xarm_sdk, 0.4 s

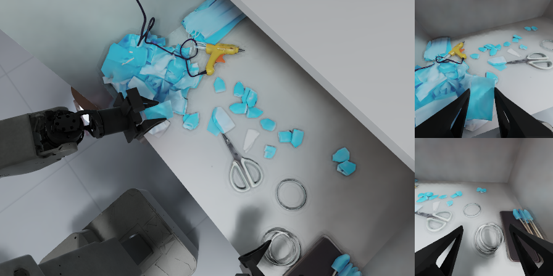R 441 -256 112, 93 -2 -36, -1 -100 3, 89. L 465 194 110, 81 -22 -54, -32 -94 -10, 46. Base. Camera 415 -45 651, 17 18 -97, 73 -68 0
right.set_servo_cartesian([441.2, -255.9, 112.1, 175.1, -68.9, 4.1])
right.set_gripper_position(841)
left.set_servo_cartesian([465.5, 194.0, 110.1, -169.8, -56.8, -27.6])
left.set_gripper_position(433)
base.move(0.0, 0.0, 0.0)

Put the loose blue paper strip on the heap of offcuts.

left.set_servo_cartesian([462.4, 243.8, 119.7, -171.4, -57.7, -14.5])
left.set_gripper_position(381)
